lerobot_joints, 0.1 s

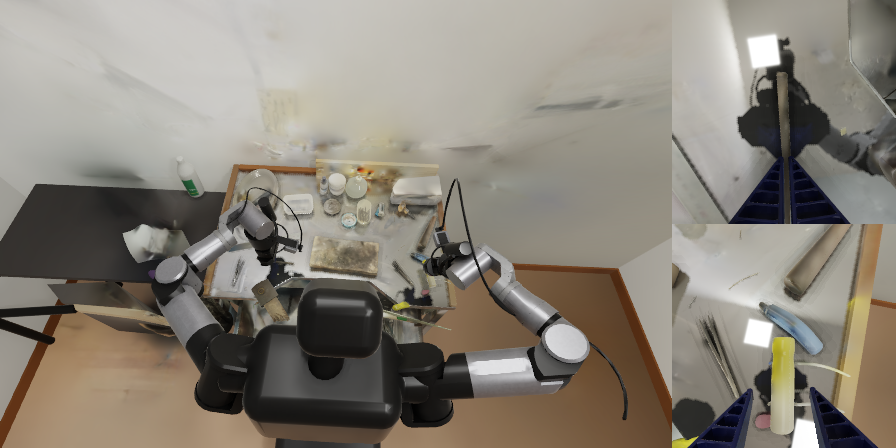R joints -58 -108 54 -124 -89 51 -61, 384 -340 107, 46 10 -88, 23 -97 1, 45. L joints -68 60 -53 -89 85 85 142, 417 210 14, -2 -15 -99, -100 10 0, 6. Camera -116 -13 1169, 52 1 -86, 5 -100 2
{"right_j1.pos": -57.8, "right_j2.pos": -108.0, "right_j3.pos": 53.8, "right_j4.pos": -124.1, "right_j5.pos": -88.9, "right_j6.pos": 51.1, "right_j7.pos": -61.4, "right_grip.pos": 44, "left_j1.pos": -67.7, "left_j2.pos": 60.5, "left_j3.pos": -53.3, "left_j4.pos": -89.0, "left_j5.pos": 85.2, "left_j6.pos": 85.4, "left_j7.pos": 142.4, "left_grip.pos": 6}

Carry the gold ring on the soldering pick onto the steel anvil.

{"right_j1.pos": -57.8, "right_j2.pos": -108.0, "right_j3.pos": 53.8, "right_j4.pos": -124.1, "right_j5.pos": -88.9, "right_j6.pos": 51.1, "right_j7.pos": -61.4, "right_grip.pos": 45, "left_j1.pos": -67.4, "left_j2.pos": 60.8, "left_j3.pos": -53.1, "left_j4.pos": -89.6, "left_j5.pos": 85.3, "left_j6.pos": 85.0, "left_j7.pos": 142.3, "left_grip.pos": 23}
